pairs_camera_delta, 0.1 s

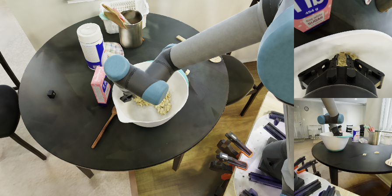R -47 -22 833, 15 24 96, 61 -78 10, 24. Camera 732, 0 -58 -82

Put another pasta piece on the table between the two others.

position x=+1 y=+0 z=+2 rotation rx=+0.1 ry=+0.0 rz=+0.0 grip=-8
